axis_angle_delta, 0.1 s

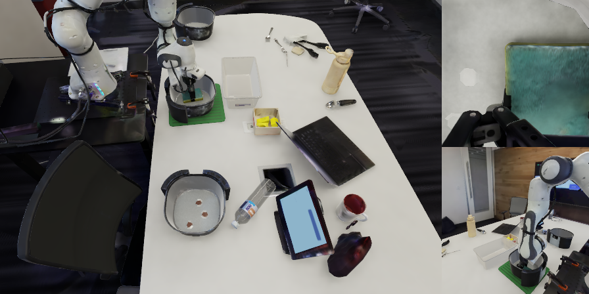R 421 44 28, 0 -2 -100, -10 99 -2, 71. Camera 443 -1034 1120, 7 55 -83, 99 -13 0

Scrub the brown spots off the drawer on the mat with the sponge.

position: 0.2 -3.2 -0.5; rotation: 0.61 0.69 -0.39 2.5; gripper: 3.1
